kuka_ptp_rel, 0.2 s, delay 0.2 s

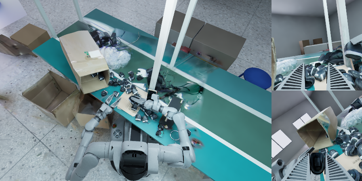R joints -88 -31 0 -123 74 -55 18, 479 32 181, 42 90 -14, 65 -40 -65, 39. L joints 121 30 -11 -121 -23 -9 -25, 498 181 147, 85 -53 2, -52 -84 -16, 60. Camera -160 -4 1347, 52 2 -85, 6 -100 2

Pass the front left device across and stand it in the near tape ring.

R: PTP_REL {A1 -8.32, A2 -4.81, A3 10.26, A4 -3.86, A5 -0.03, A6 -1.51, A7 6.53}
R: GRIP(36.1)
L: PTP_REL {A1 -5.30, A2 -2.68, A3 -0.36, A4 -6.28, A5 -6.16, A6 17.69, A7 12.25}
L: GRIP(60.8)
